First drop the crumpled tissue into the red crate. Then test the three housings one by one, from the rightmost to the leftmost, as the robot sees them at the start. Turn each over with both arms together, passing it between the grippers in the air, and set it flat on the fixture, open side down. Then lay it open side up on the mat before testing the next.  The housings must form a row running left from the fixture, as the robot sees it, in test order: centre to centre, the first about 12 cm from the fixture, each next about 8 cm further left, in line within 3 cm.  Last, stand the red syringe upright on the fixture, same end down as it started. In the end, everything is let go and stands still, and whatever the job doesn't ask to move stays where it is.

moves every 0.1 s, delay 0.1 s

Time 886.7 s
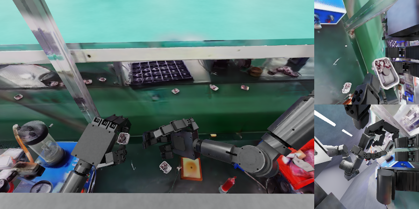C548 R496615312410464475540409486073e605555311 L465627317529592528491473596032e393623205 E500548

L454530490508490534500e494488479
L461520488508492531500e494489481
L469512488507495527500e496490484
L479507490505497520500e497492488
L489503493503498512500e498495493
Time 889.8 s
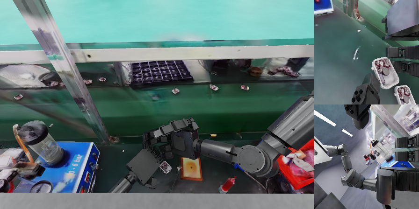C548 R496615312410464475540409486073e605555311 L487677313477597511527495596033e417625213 E500548

hold
hold
L501506500
L502512500
L502513500500500499500
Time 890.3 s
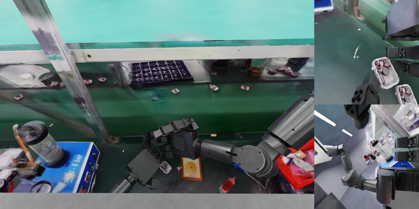C548 R496615312410464475540409486073e605555311 L488679312477597511526495596033e416625214 E500548

L501509501
L500507501
L500508500
L499506500
L499503501
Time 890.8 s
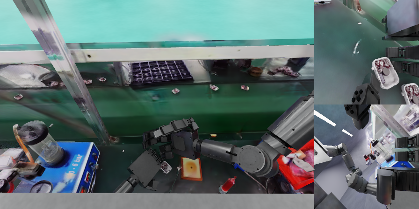C548 R496615312410464475540409486073e605555311 L488684312478597511526495596032e410627220 E500548

hold
hold
L500498500500500500540
L500495500500500500540
L500496500500500500515
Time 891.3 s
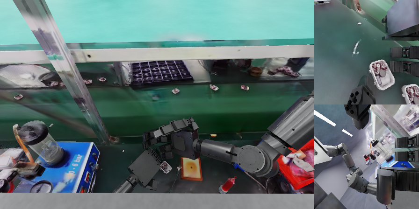C548 R496615312410464475540409486073e605555311 L488684313478597511526495596056e410628221 E500548

hold
L500494500500500500507
L500488500500500500506
L501486499
L501487499
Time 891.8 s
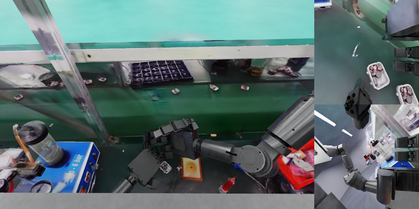C548 R496615312410464475540409486073e605555311 L488679313479597511526495596069e415626215 E500548

L500487499
L500487499
L500489499
L500495500
hold
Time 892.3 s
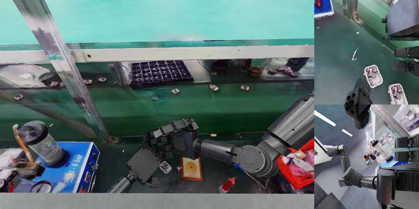C548 R496615312410464475540409486073e605555311 L488673313479597511526495596069e420622209 E500548

hold
hold
L500500499e501499499
L498500496501501500500e494501498
L496499491501502500500e483503498
L492498488502504501500e474505498
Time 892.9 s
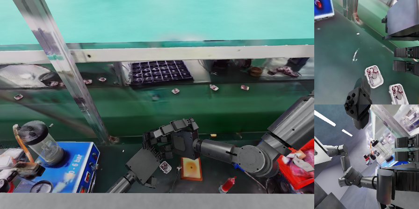C548 R496615312410464475540409486073e605555311 L488673310480597511527495596069e416623209 E500548

L489497485505506502500e465505498
L488498478504507500500e457504498
L486499472503508500500e451501499
L484498468502509500500e448497501
L481498463500510499500e442493504
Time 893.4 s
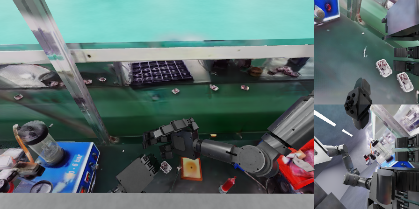C548 R496615312410464475540409486073e605555311 L481671298481596520540489591069e393623209 E500548

L478500457498510498500e437488509
L476499454496510498500e438482512
L470498452496511499500e439476514
L466498451493511499500e441470517
L464496453492510500500e445465520
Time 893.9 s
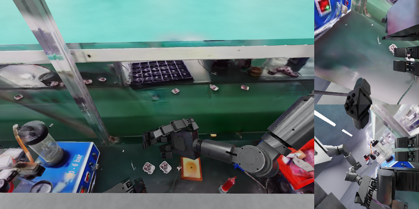C548 R496615312410464475540409486073e605555311 L467669272489598515557494582070e362612215 E500548

L462494454490508500500e450461522
L458493457489507501500e455457523
L458491461488506502500e462455523
L461489466489504502500e470456522
L464488471489503502500e476458521
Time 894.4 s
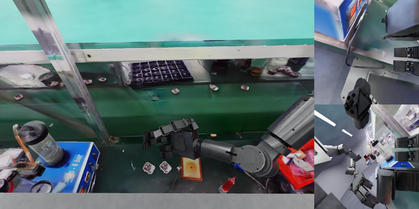C548 R496615312410464475540409486073e605555311 L446665249490599493566512574070e339591227 E500548

L467489475489502503500e482461519
L472489482491500503500e487466516
L478491487493500502500e491473513
L484493490495500502500e494480510
L491496495e497489505
